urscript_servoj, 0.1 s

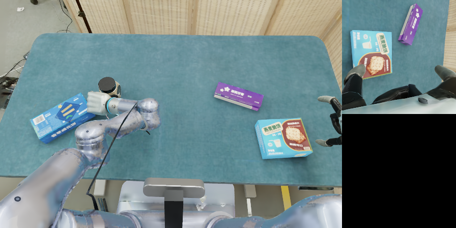R joints -1 -63 4 -95 -95 95 -2, 308 -400 252, 52 35 -78, 82 7 57, 104, tips 1 72 132, -8 165 132, -17 81 89, -32 82 77, -48 76 69. L joints -74 -126 -62 -29 -3 90 21, 487 280 54, 82 -11 -57, 10 99 -5, 71, tips 14 81 129, 28 145 142, 39 79 103, 47 79 80, 66 76 77. Camera 7 -4 849, 46 3 -89, 4 -100 -1
servoj([-0.0166, -1.0932, 0.0712, -1.6535, -1.6508, 1.6506, -0.0381]) # right
rq_move(0) # right
set_thumb([0.001, 0.072, 0.132]) # right
set_index([-0.008, 0.165, 0.132]) # right
set_middle([-0.017, 0.081, 0.089]) # right
set_ring([-0.032, 0.082, 0.077]) # right
set_little([-0.048, 0.076, 0.069]) # right
servoj([-1.2907, -2.1974, -1.0768, -0.4985, -0.0470, 1.5633, 0.3586]) # left
rq_move(79) # left
set_thumb([0.014, 0.081, 0.129]) # left
set_index([0.028, 0.145, 0.142]) # left
set_middle([0.039, 0.079, 0.103]) # left
set_ring([0.047, 0.079, 0.080]) # left
set_little([0.066, 0.076, 0.077]) # left

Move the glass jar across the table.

servoj([-1.2861, -2.1962, -1.0761, -0.5065, -0.0449, 1.5657, 0.3586]) # left
rq_move(195) # left
